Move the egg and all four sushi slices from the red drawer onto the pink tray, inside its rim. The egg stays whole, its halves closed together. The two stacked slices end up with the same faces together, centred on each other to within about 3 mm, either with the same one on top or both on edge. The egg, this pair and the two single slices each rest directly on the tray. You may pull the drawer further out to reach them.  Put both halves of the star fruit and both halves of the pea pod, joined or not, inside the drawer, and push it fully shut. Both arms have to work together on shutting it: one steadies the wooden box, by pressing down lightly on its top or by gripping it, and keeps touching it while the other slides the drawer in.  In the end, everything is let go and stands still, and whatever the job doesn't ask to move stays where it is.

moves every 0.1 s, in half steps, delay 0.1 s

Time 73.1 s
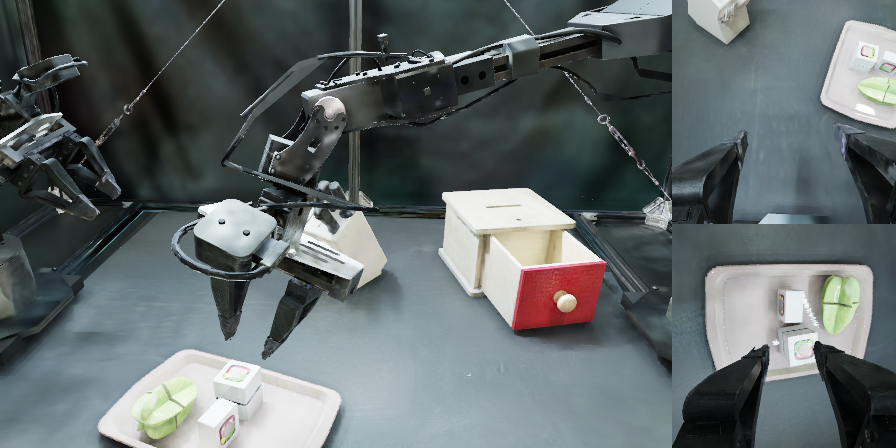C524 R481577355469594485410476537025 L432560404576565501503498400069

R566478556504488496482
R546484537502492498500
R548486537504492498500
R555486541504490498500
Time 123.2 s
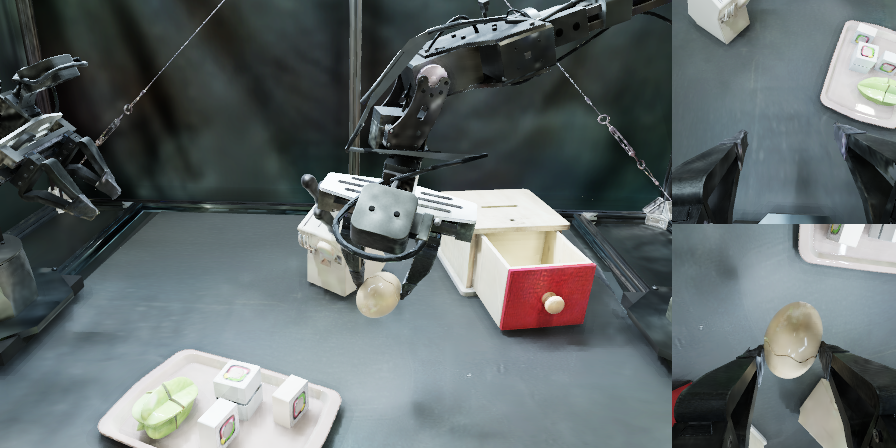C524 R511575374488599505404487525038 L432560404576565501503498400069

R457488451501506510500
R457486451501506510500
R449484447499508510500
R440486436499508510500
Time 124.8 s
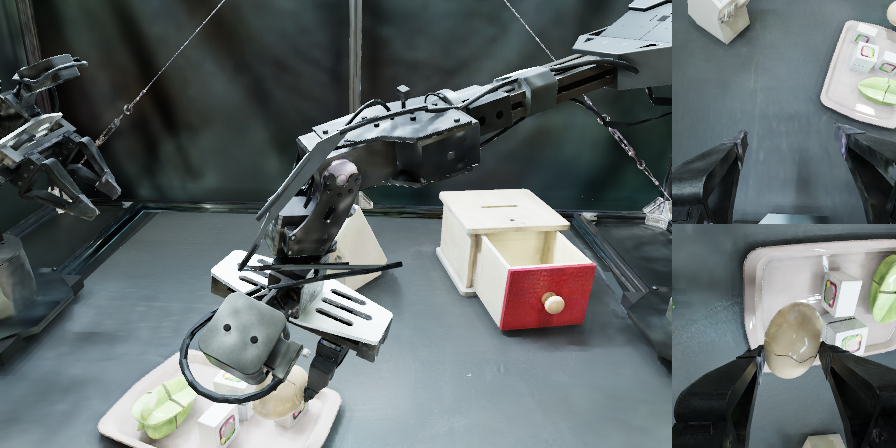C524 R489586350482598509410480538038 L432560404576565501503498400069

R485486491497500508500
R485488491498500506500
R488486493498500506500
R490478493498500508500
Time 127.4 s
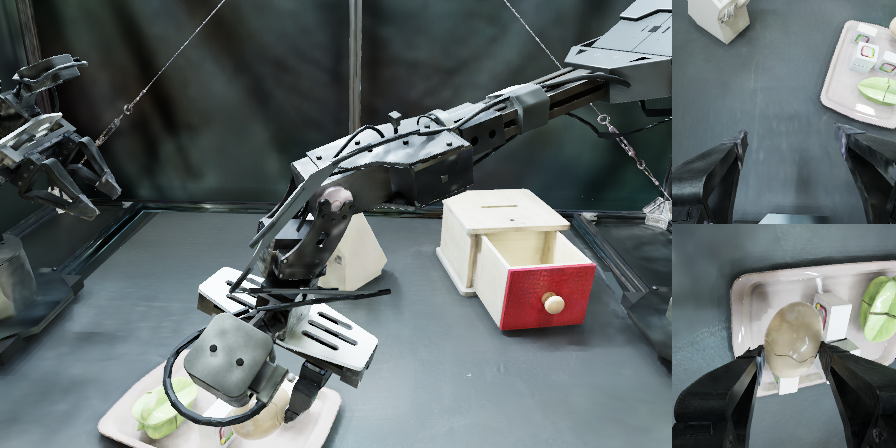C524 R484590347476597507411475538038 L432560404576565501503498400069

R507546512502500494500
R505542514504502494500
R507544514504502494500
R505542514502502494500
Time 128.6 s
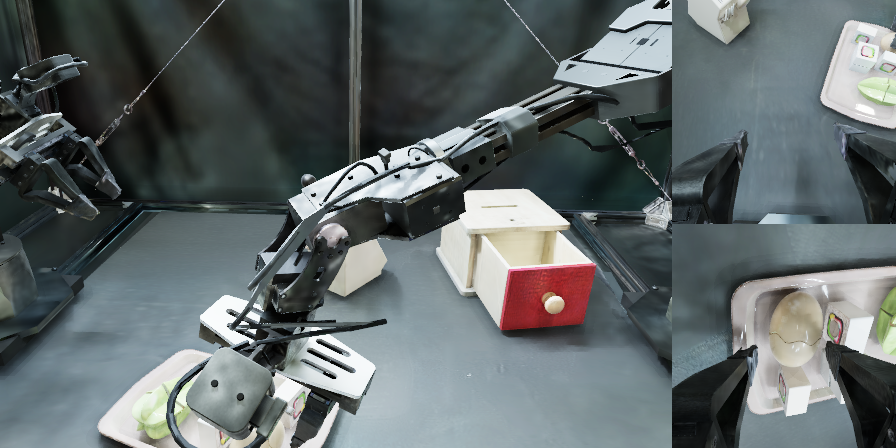C524 R485597348478597508410477538049 L432560404576565501503498400069

R502508506
hold
hold
hold
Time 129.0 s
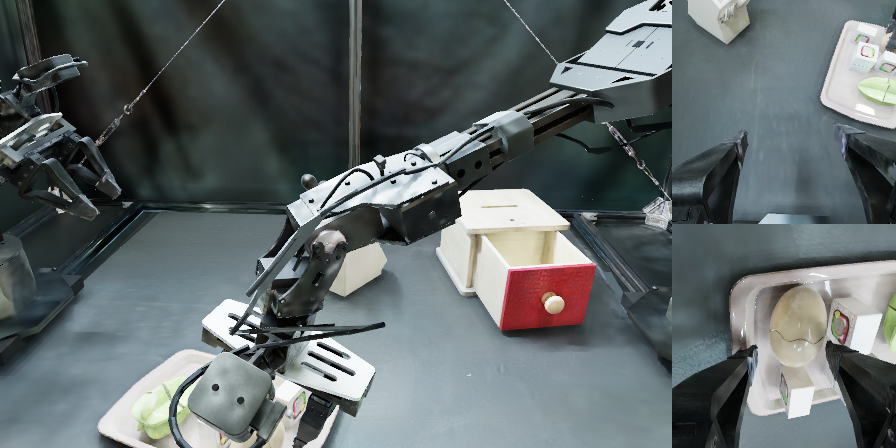C524 R485599349479597508410478538049 L432560404576565501503498400069

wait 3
R502474500
R506450502
R514410505
R518372505
R526382498498488504500
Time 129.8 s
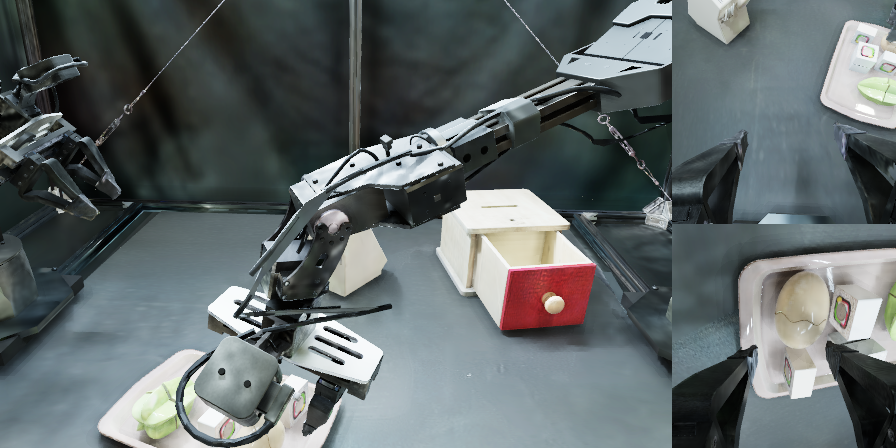C524 R488592350481598509410479538049 L432560404576565501503498400069

R533408488500478500500
R531446484502466496500
R529464476502458494500
R528476470500454494500
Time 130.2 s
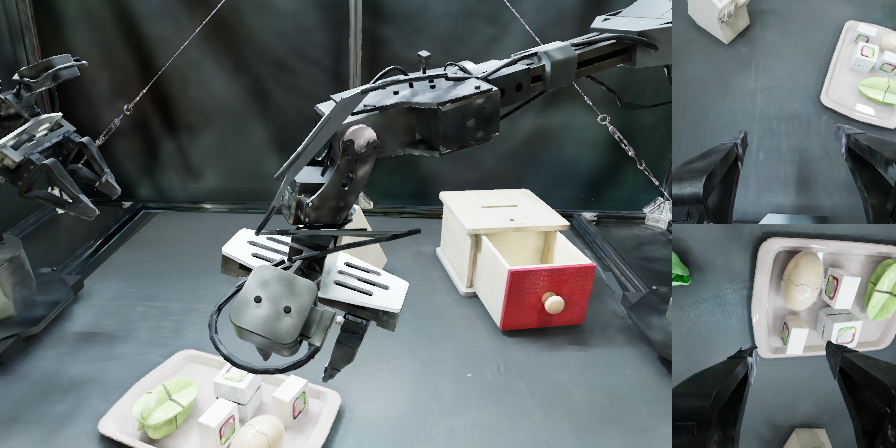C524 R492580350482598507405481524049 L432560404576565501503498400069

R528478470500454494500
R528482468500454494500
R530482468502456494500
R530482468502456494500
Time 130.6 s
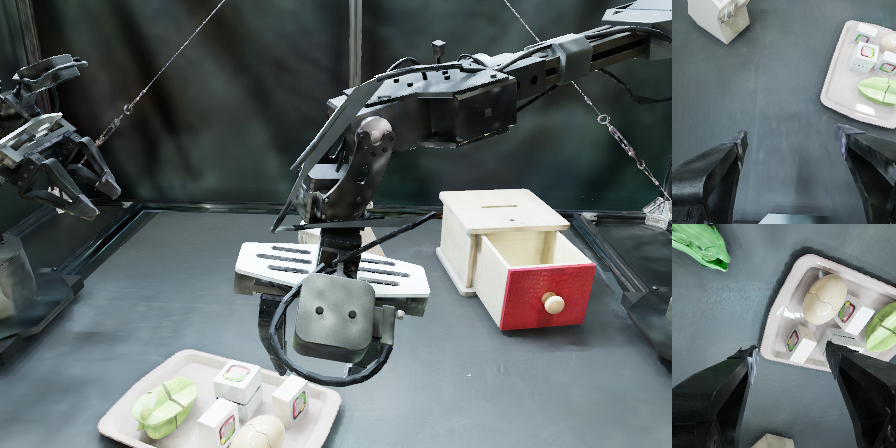C524 R497580346486599503401486496049 L432560404576565501503498400069

R532482466500454494500
R532484466500454494500
R530484468500454494500
R530484468502454492500
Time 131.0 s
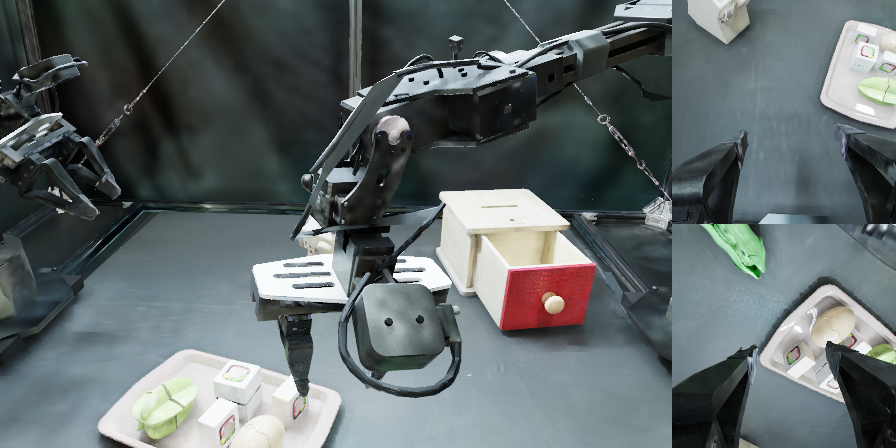C524 R501579341490600501405491469049 L432560404576565501503498400069

R532484468502454492500
R532484468500452492500
R530484468500452494500
R528486470500454494500
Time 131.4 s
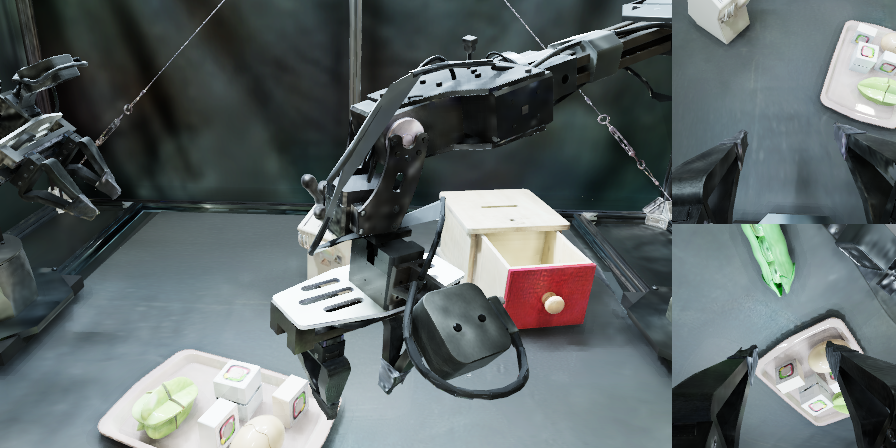C524 R506580337496600500418497443049 L432560404576565501503498400069

R528488470502454494500
R530500470500470496500
R530508470500484498500
R526510474500492500500
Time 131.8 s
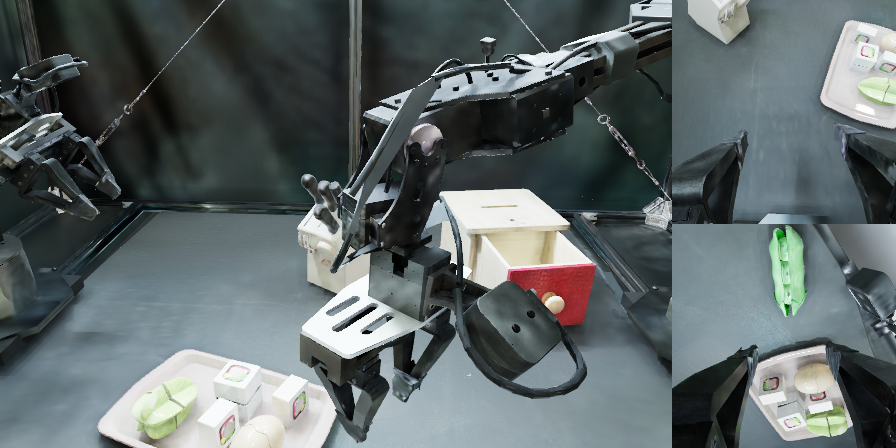C524 R511580333500600500433500426049 L432560404576565501503498400069

R523508477
R519502481
R515500483498496500500
R515498485
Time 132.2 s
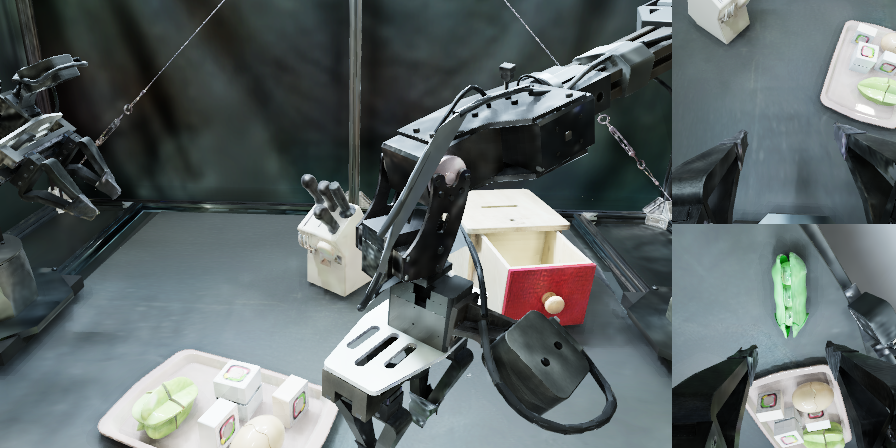C524 R514584331501600501435501424049 L432560404576565501503498400069

R515498485
R515498485
R513496485
R511494489
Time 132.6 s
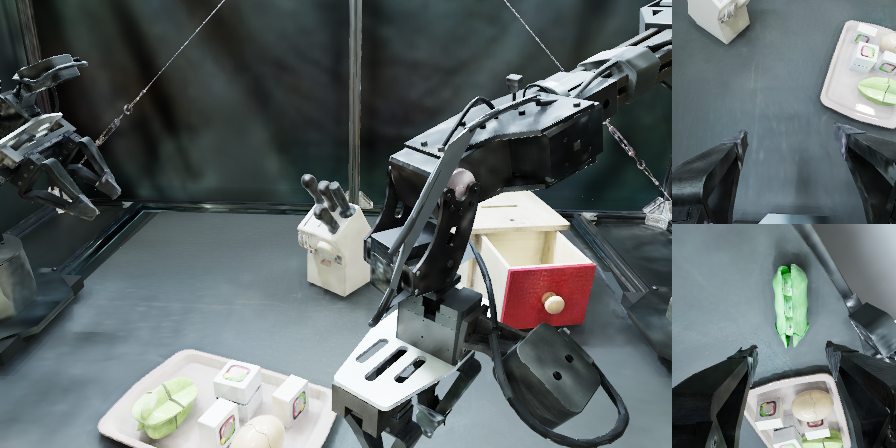C524 R515586329501600500435501424049 L432560404576565501503498400069

R507490492
R505488492
R504486494
R503486492
R503486492
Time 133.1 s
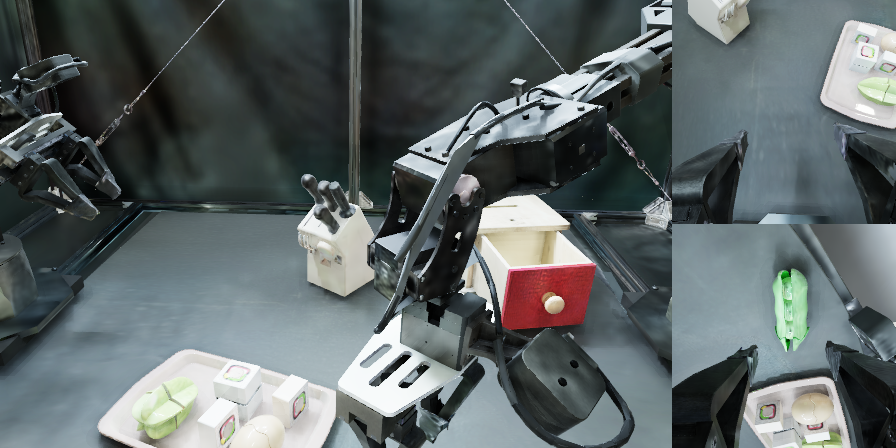C524 R516586329501600500436501424049 L432560404576565501503498400069

R504490494
R502492496
R502496498
hold
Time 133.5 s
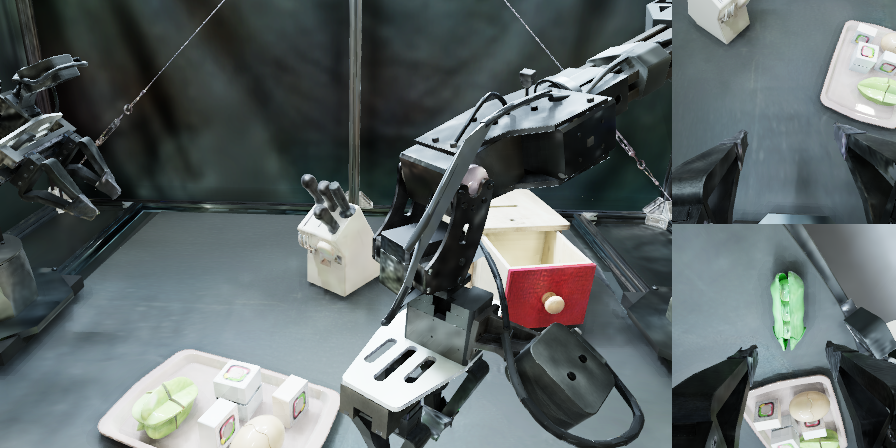C524 R516584328501600500436500423049 L432560404576565501503498400069

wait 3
R500528502502496500500
R500550504
R500554502
R500558502
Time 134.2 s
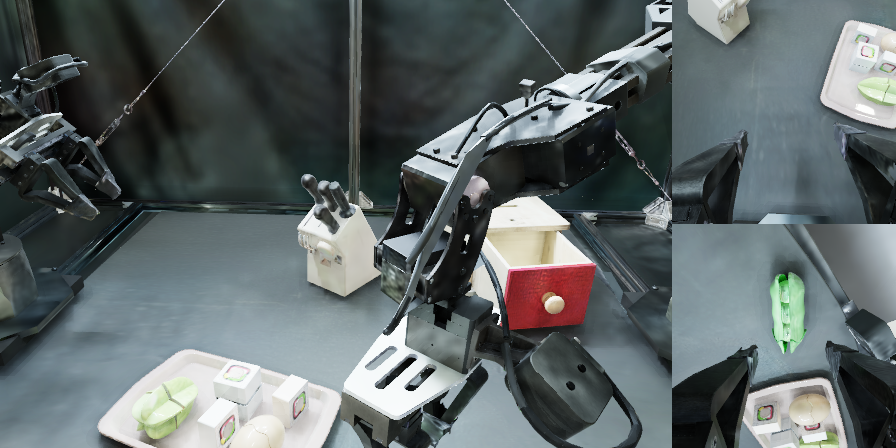C524 R516587328500600499436499423049 L432560404576565501503498400069

R502556502
R502552504
R502546504
R502540504
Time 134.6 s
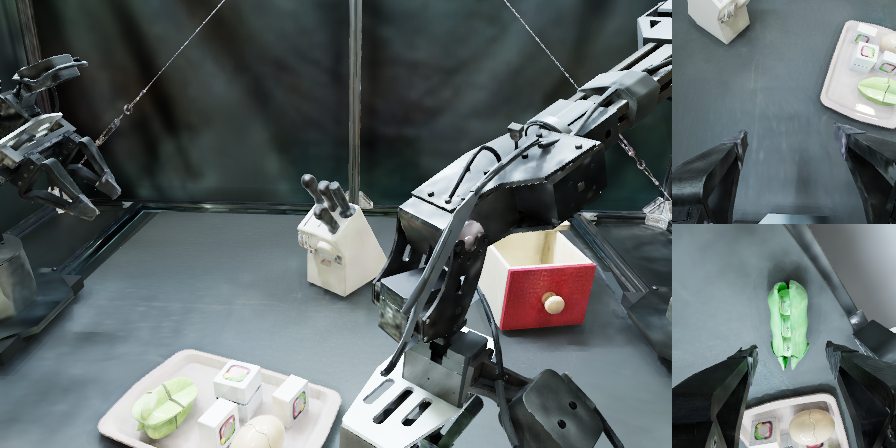C524 R516594328500600499436499423049 L432560404576565501503498400069

R502538504
R502536504
R502536504
R502534504
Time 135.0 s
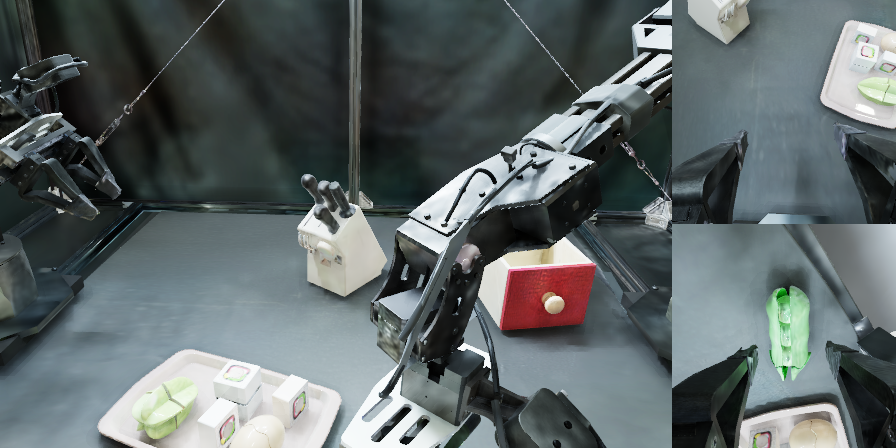C524 R516597328499600499436499423049 L432560404576565501503498400069

R504530504
R504526504
R504520504
R504520504
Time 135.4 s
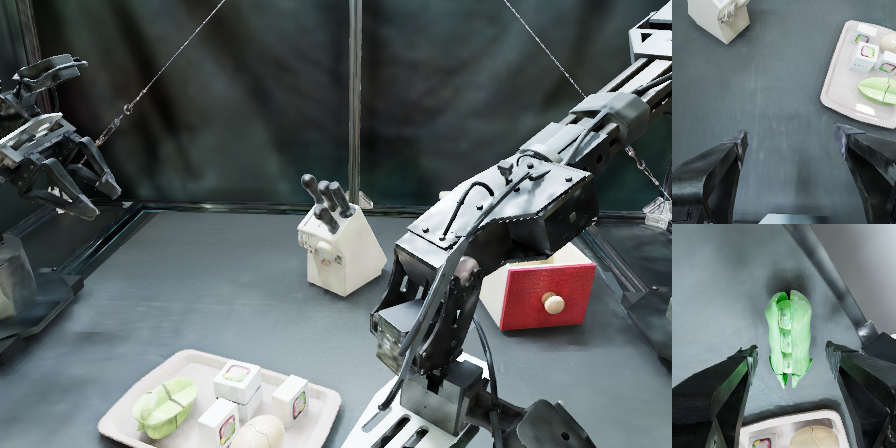C524 R516599328499600499436499423049 L432560404576565501503498400069

R504518504
R504516504
R502514504
R500508502500498500471
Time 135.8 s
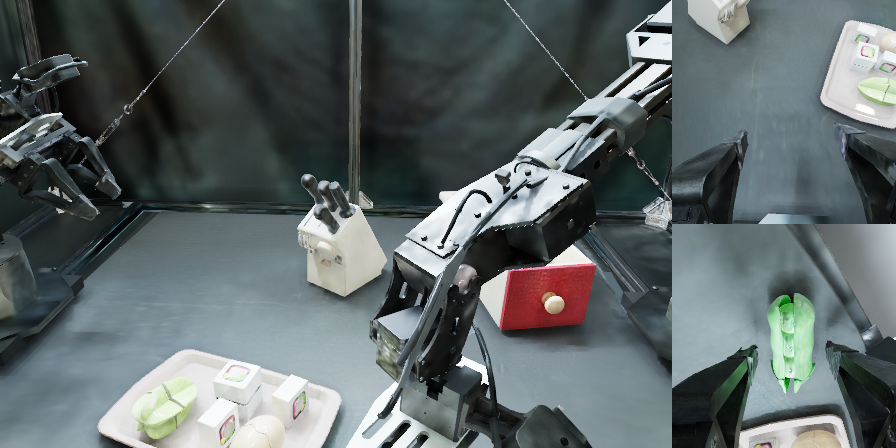C524 R516600328500600500437500423049 L432560404576565501503498400069

R500504502500498500471
R500502502500498500482
R500502502500500500491
R500500500500500500491
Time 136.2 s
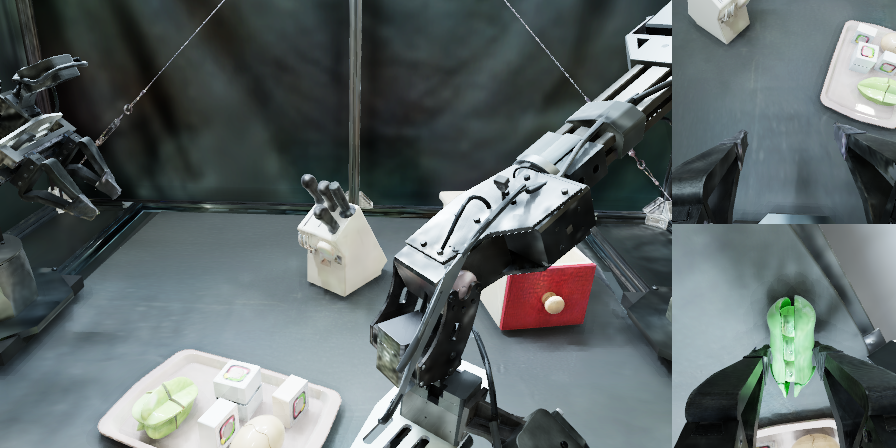C524 R516601328500600500438500422030 L432560404576565501503498400069

R500502502500500500491
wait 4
R500462502
R502426504
R516404529496506500490
R527398552492512502490
R537424572492516500490
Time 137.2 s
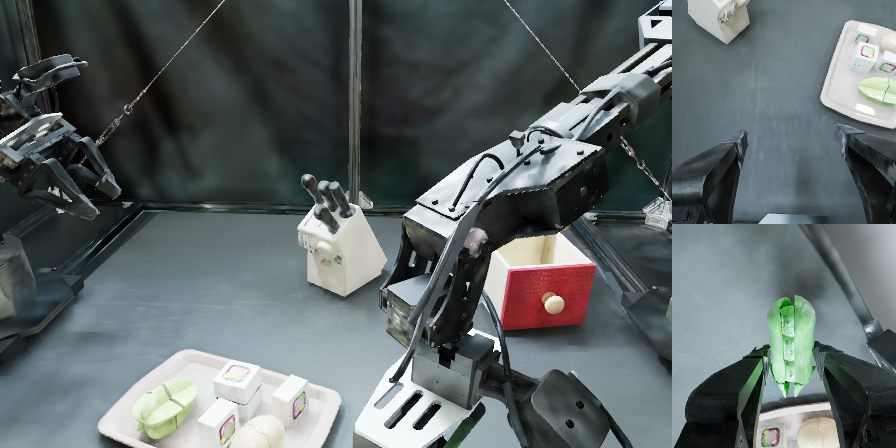C524 R519593331502600500437501422030 L432560404576565501503498400069

R537446576492518498490
R538460570494516498490
R525472545496510500490
R525472543496510500490
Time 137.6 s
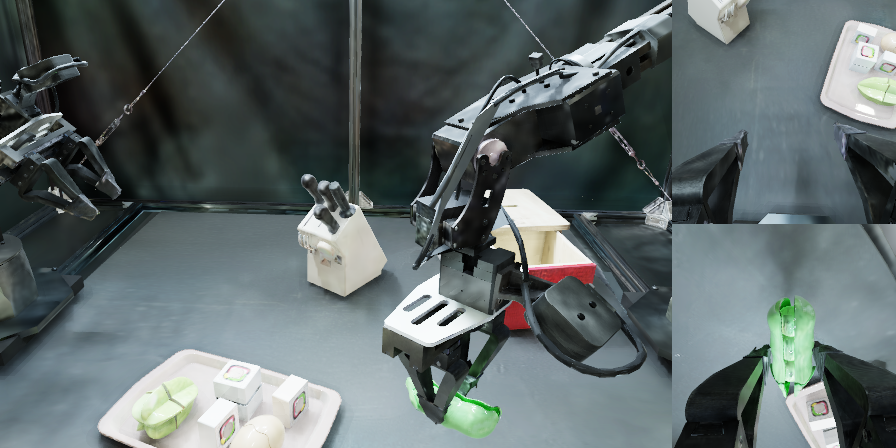C524 R526584343504600497430500429029 L432560404576565501503498400069

R531472552494512500490
R538466564494514498490
R523476547494510500490
R525478547494510498490
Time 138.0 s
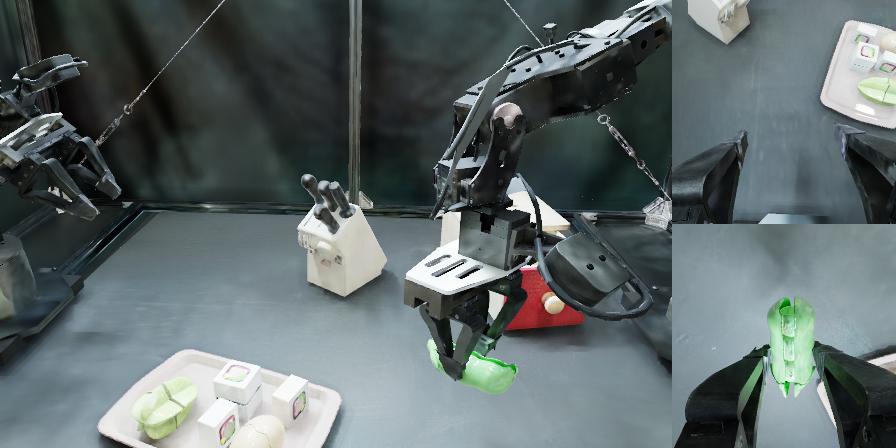C524 R531580352504600494426499433029 L432560404576565501503498400069

R533476552494512498490
R538470566494516498490
R527478546496512498490
R527480544496510496490
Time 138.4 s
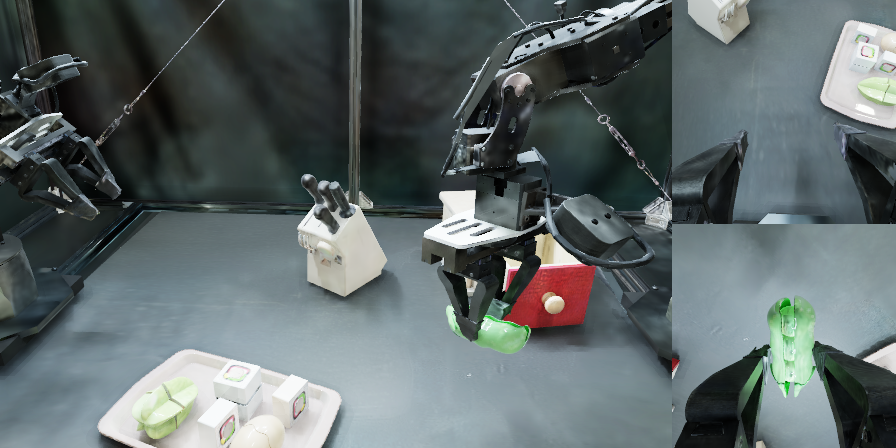C524 R537577361504599491421498438029 L432560404576565501503498400069

R535478550496510496490
R540474566494514496490
R527482546496512498490
R527484546496512498490
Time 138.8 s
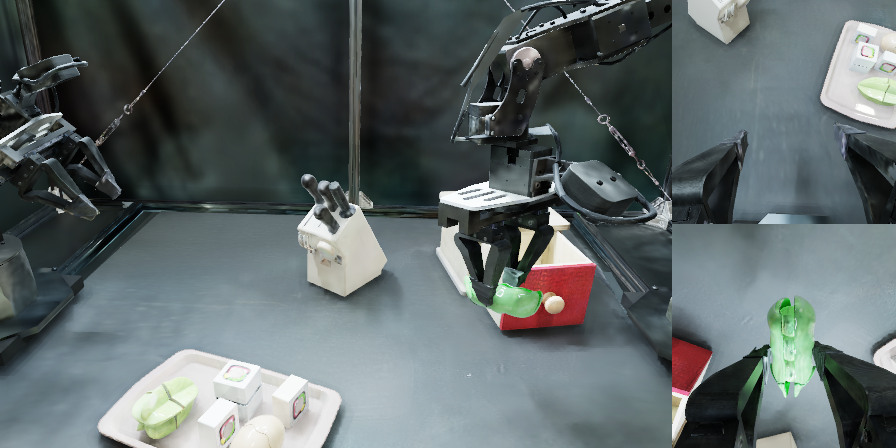C524 R543573371505599488418497443029 L432560404576565501503498400069

R535482550496512496490
R542480568494516494490
R527488546496512496490
R529492546494516494490
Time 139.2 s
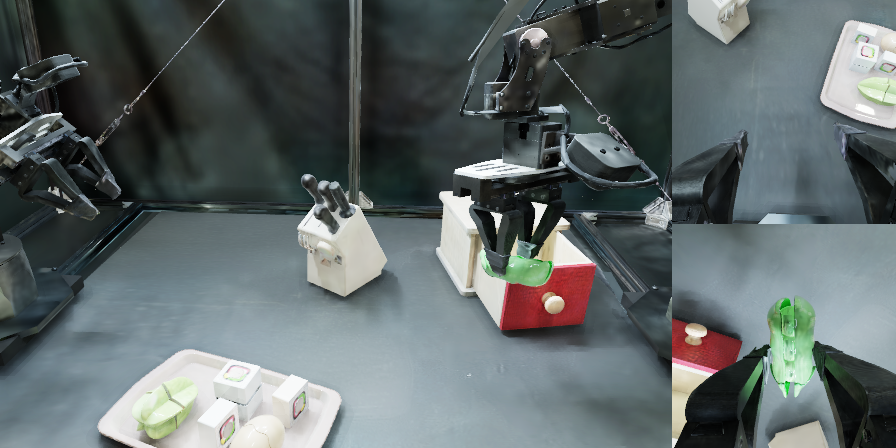C524 R549570380505599486414497449029 L432560404576565501503498400069

R535494552492520493490
R542494568490528493490
R544496569490530493490
R544500565490528493490
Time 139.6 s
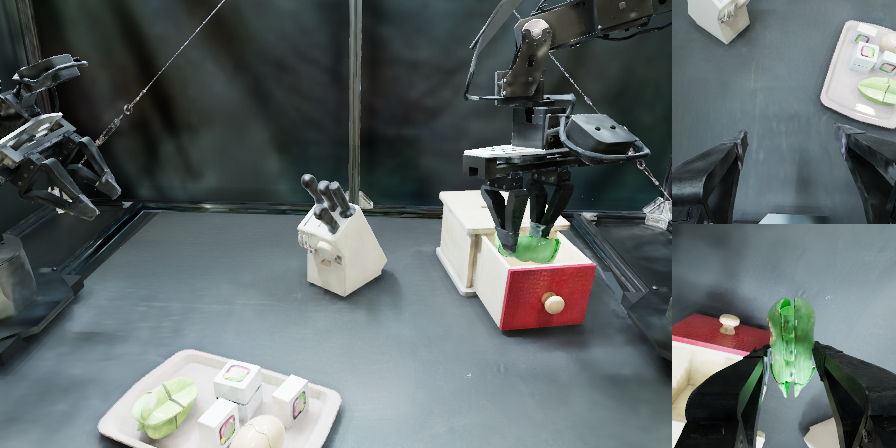C524 R555569390506598481409497460029 L432560404576565501503498400069

R542502562487526491490
R527502542492518495490
R524502533492516495490
R522500527492514495490
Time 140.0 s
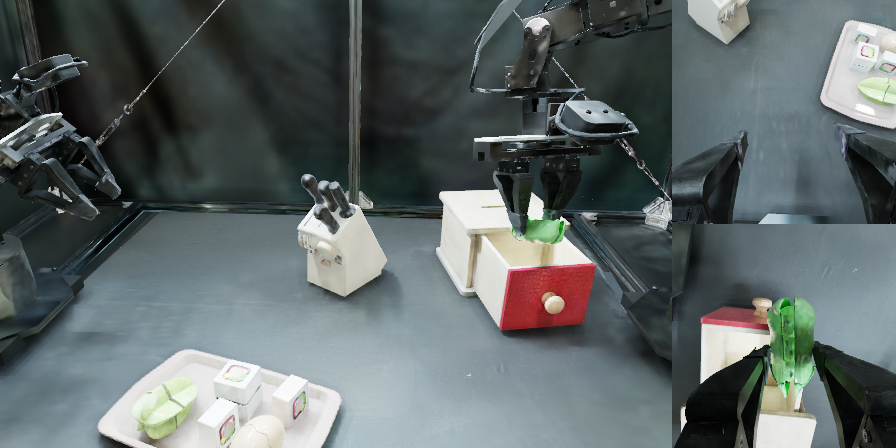C524 R561568400506597475404499472029 L432560404576565501503498400069

R522500531494514494490
R518502527494512494490
R513502521494510496490
R511502517496508496490
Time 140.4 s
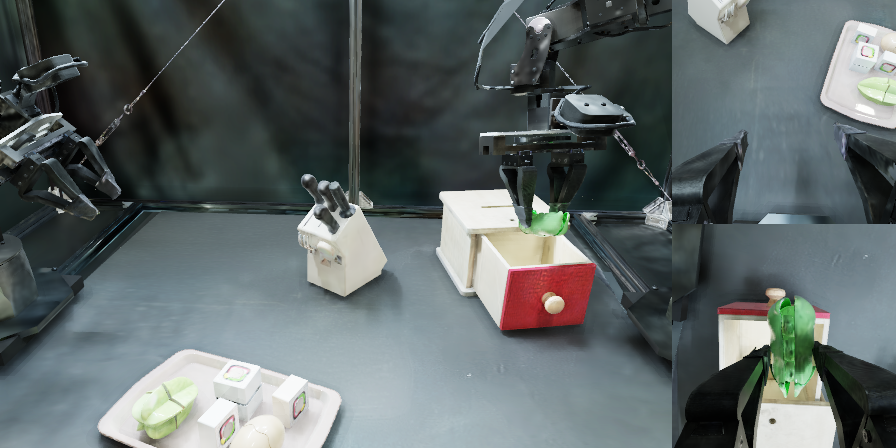C524 R564568405505596472402499479029 L432560404576565501503498400069

R511504513496508496490
R511504513496506496490
R511504515494506496490
R509504513494506494490
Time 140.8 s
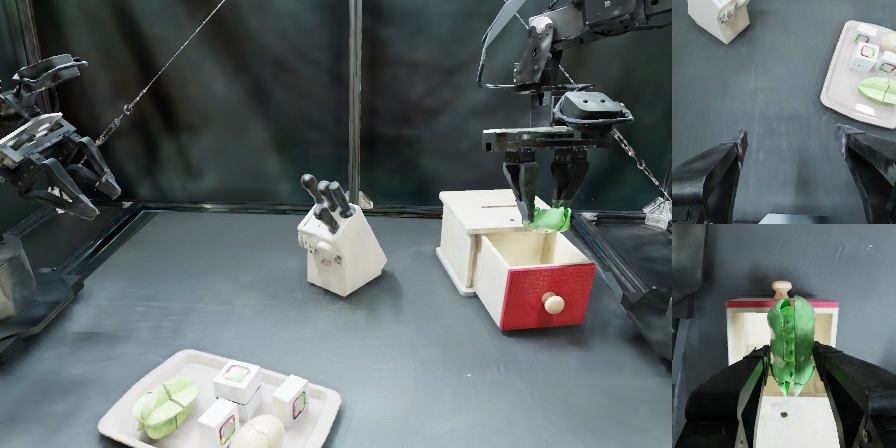C524 R566568407505595471401500483029 L432560404576565501503498400069

R506504508496506496490
R500502504
hold
hold
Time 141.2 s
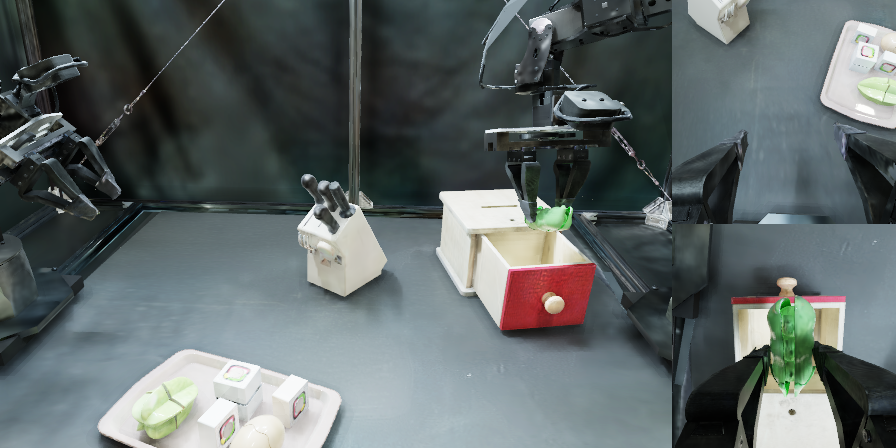C524 R567568409505595469401500485029 L432560404576565501503498400069

hold
R502522502
R504540506
R507552510496500496490
R507554514494500494490
R506550526498500496490
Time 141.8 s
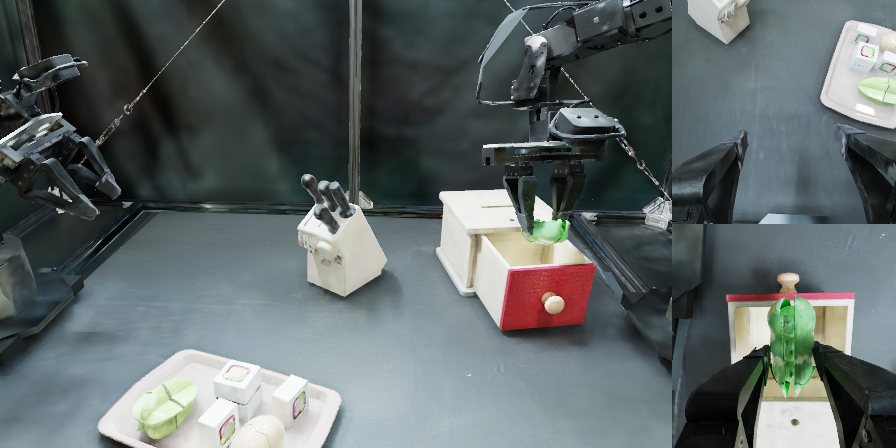C524 R567574410506595468401501485029 L432560404576565501503498400069

R504548532504500496490
R504544528518500497490
R505542520532498496490
R509540511540498494490
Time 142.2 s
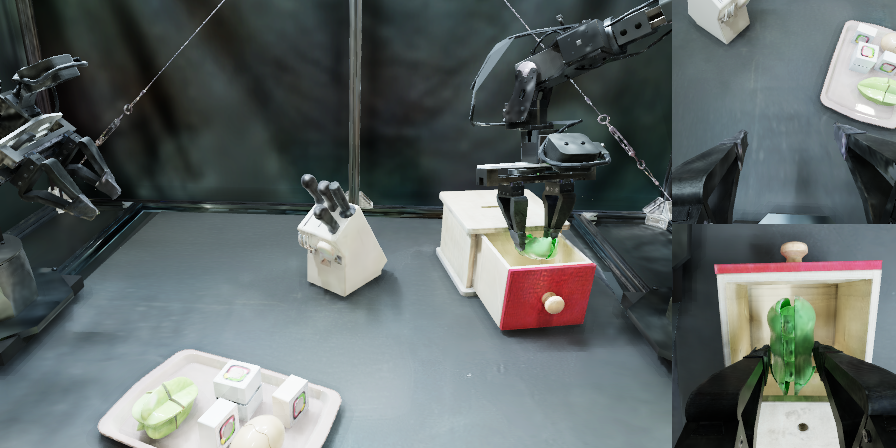C524 R568582416507596474401503486029 L432560404576565501503498400069

R506538506544494491490
R510534503537494488490
R508530502529494486490
R510526501521494485490
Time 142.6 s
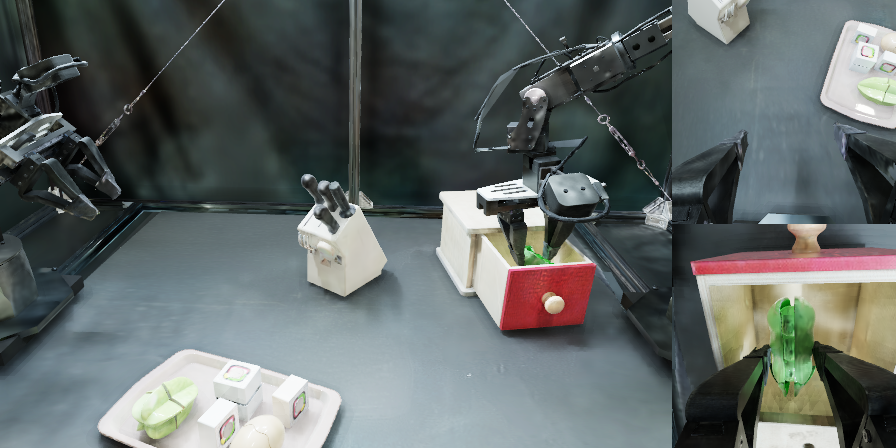C524 R569589417513599497401512488029 L432560404576565501503498400069

R508516502513496489490
R508514500509496489490
R510516499507498488490
R510518497507498486490
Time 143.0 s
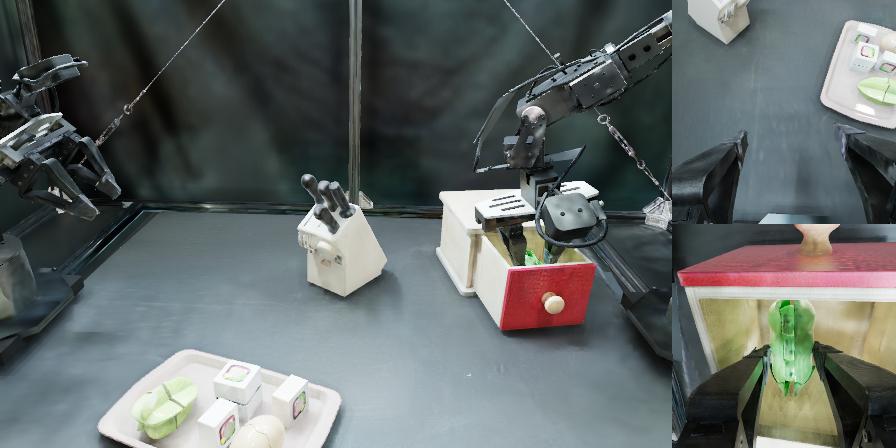C524 R570592418519598505403520489029 L432560404576565501503498400069

R510518499509498485490
R508514500507496488490
R508510498503496492490
R504504500
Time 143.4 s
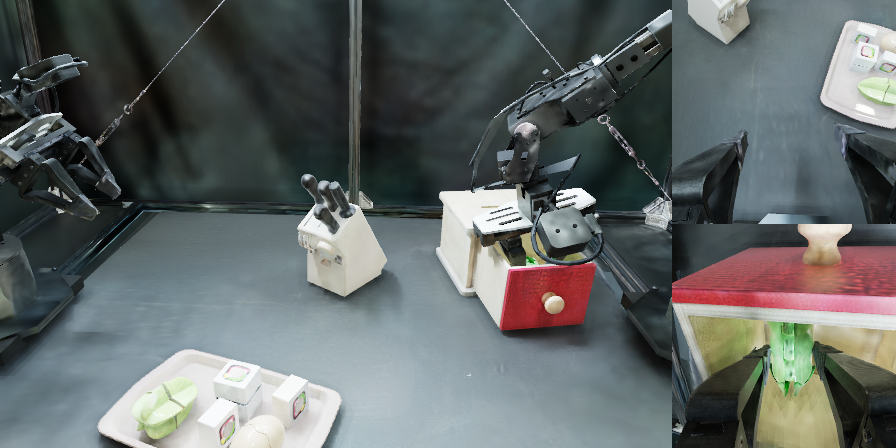C524 R571594417525596509404526490029 L432560404576565501503498400069

R504502500502498496514
R504502498502498496509
hold
R502502498
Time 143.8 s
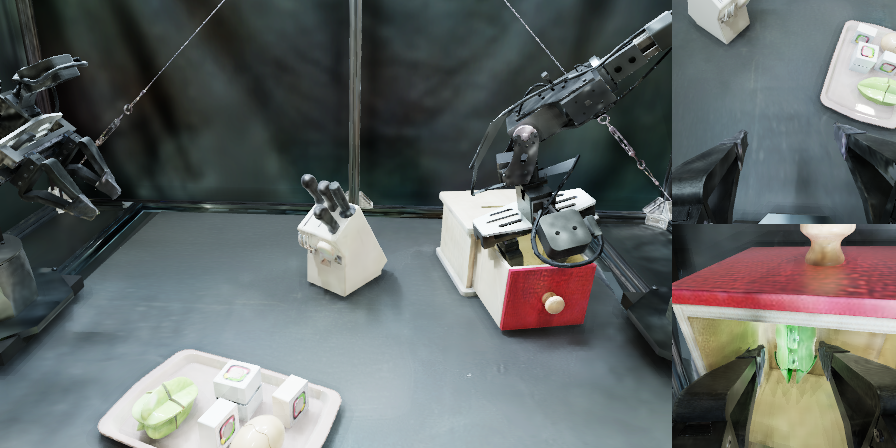C524 R572594418527596510404528490038 L432560404576565501503498400069

hold
hold
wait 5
R496486496502500506500
R490470493505500510500
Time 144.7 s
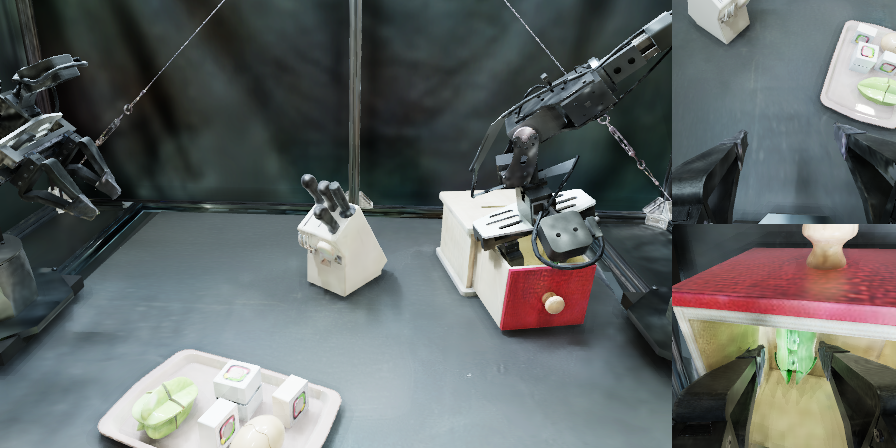C524 R572594417527596510405528489038 L432560404576565501503498400069

R485450487497500524500
R483438483490498535500
R479432481484498539500
R479430483484500537500
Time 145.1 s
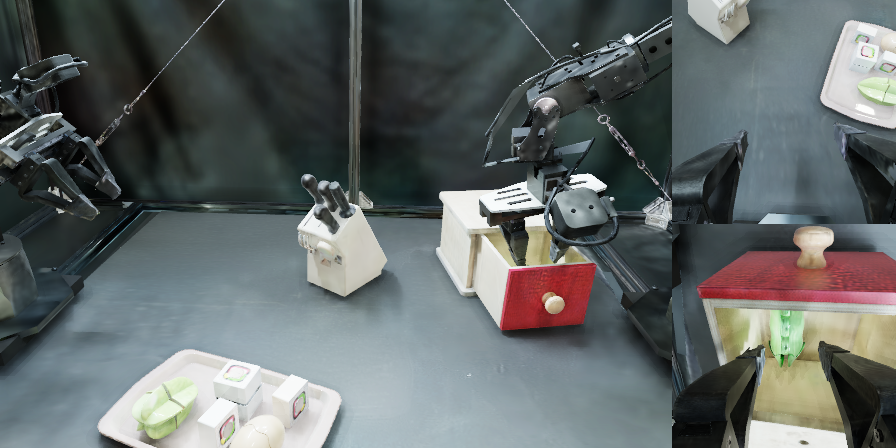C524 R569586415513599508402514487038 L432560404576565501503498400069

R456424477490504525500
R434414472495504512500
R416434465495508510522
R415464459495510508522
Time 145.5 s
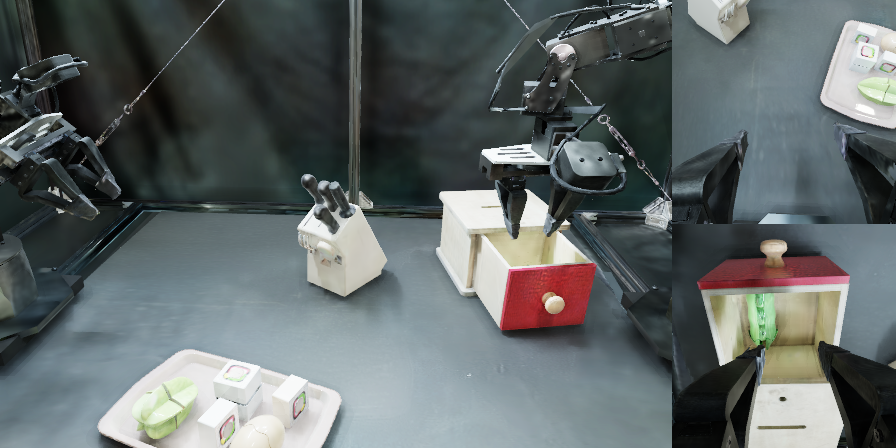C524 R562574410501600502401501488042 L432560404576565501503498400069

R415482461493514510513
R440488476495510508500
R439490478495510508500
R428490472495514508500
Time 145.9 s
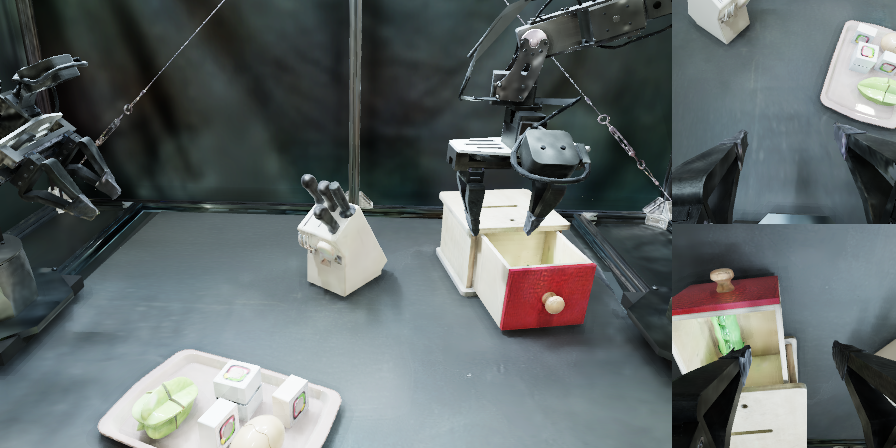C524 R551571404499600499400499495059 L432560404576565501503498400069

R416490463495514510500
R438490474497508508500
R438490474497510510500
R430490470495514510500
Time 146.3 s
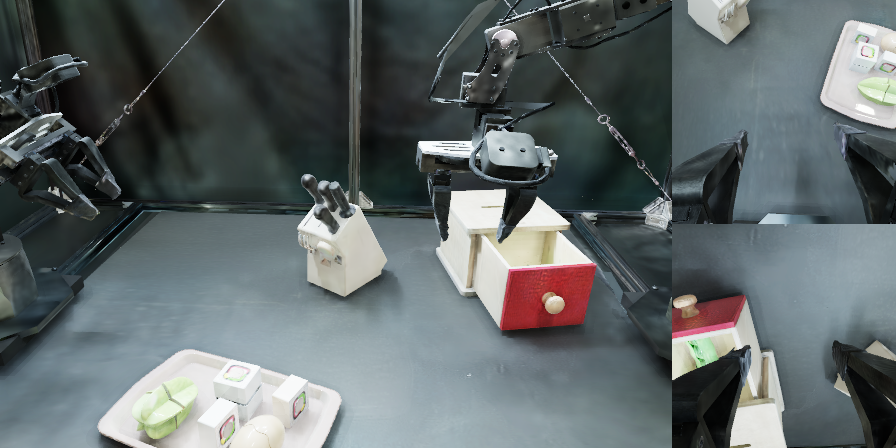C524 R541571399496600496400496502059 L432560404576565501503498400069

R416488463493514512500
R438488472495508510500
R436488474495510510500
R428488468495514510500
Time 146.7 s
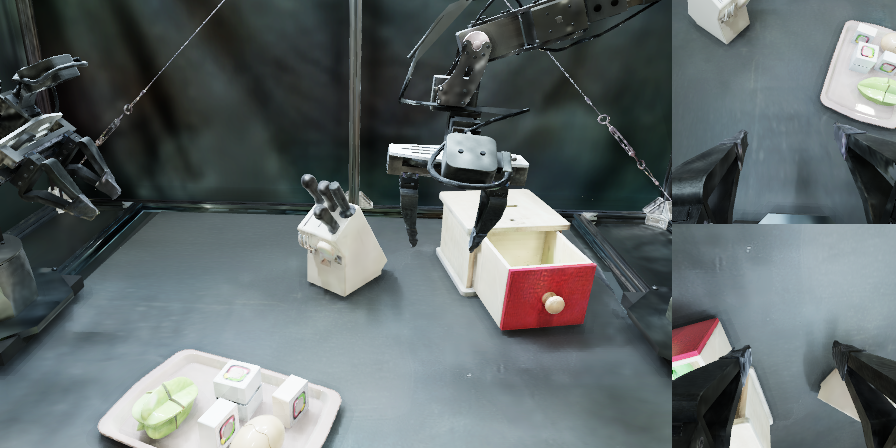C524 R531572394493600494401494509059 L432560404576565501503498400069

R415488461493516512500
R438486472495510510500
R438486472495510510500
R426484469493512510500
